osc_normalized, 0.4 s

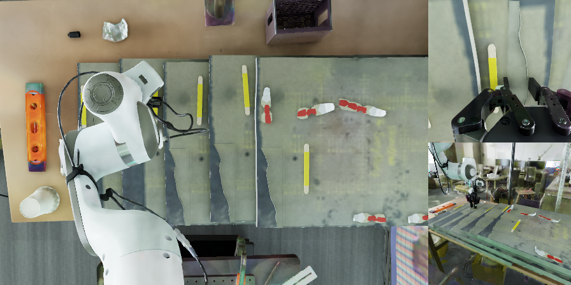R 652 191 54, 0 0 -100, 6 100 0, 38. Camera 614 9 1046, -6 -1 -100, 2 -100 1

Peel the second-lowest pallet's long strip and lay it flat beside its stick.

[-0.014, -0.008, 0.134, 0.005, 0.001, -0.004, -0.21]
